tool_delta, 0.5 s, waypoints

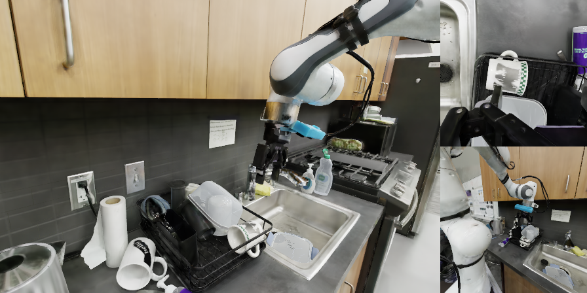R 141 241 559, -13 98 -16, -64 -20 -74, 87. Camera 529, 1 25 97, 100 -5 0

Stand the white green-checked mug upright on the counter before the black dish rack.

R484531565557479514473
